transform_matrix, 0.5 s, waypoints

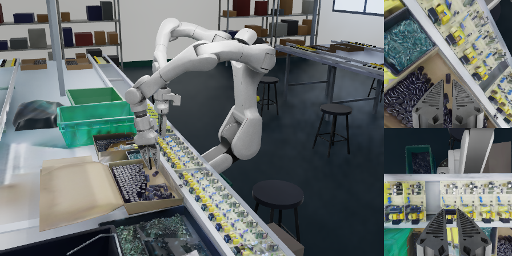R 400 -123 90, 4 2 -100, -1 100 2, 34. L 522 169 50, -16 13 -98, -77 60 20, 26. Camera 906 1753 826, -32 -88 -34, -94 34 0
right matrix: -0.999 -0.013 0.039 0.400 -0.012 1.000 0.021 -0.123 -0.039 0.021 -0.999 0.090; gripper: 0.034
left matrix: -0.617 -0.771 -0.158 0.522 -0.787 0.603 0.130 0.169 -0.005 0.204 -0.979 0.050; gripper: 0.026

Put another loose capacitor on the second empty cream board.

right matrix: -0.999 -0.013 0.039 0.400 -0.013 1.000 0.021 -0.123 -0.039 0.021 -0.999 0.086; gripper: 0.030
left matrix: -0.617 -0.771 -0.157 0.522 -0.787 0.604 0.127 0.166 -0.003 0.202 -0.979 0.044; gripper: 0.027
